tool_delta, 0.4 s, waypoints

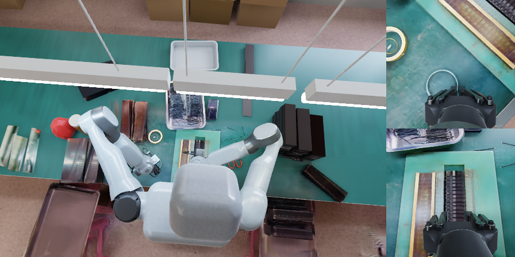R 43 1325 254, 2 95 31, 100 0 -7, 40. L -213 1373 200, 13 98 12, 65 1 -76, 7. Camera 1386, 1 95 32, 100 -1 0

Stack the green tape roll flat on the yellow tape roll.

R500500501501500500499 L502499492500500501493
